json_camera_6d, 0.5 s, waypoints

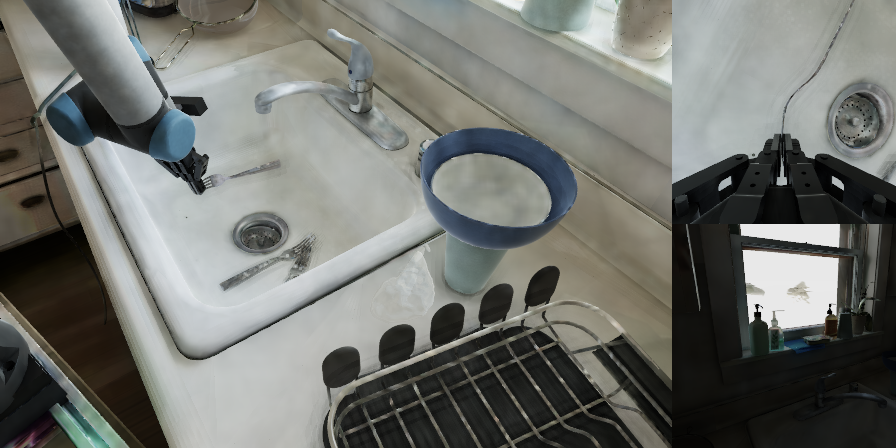R -281 -79 992, 24 70 67, 87 14 -46, 3. Camera 557, 0 -68 -73
{"arm": {"position": [-0.281, -0.079, 0.992], "rotation": [0.419, -0.702, 0.576, 0.874, 0.141, -0.464], "gripper": 0.003}}

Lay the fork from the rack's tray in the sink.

{"arm": {"position": [-0.281, -0.063, 1.008], "rotation": [0.427, -0.699, 0.574, 0.871, 0.146, -0.470], "gripper": 0.034}}
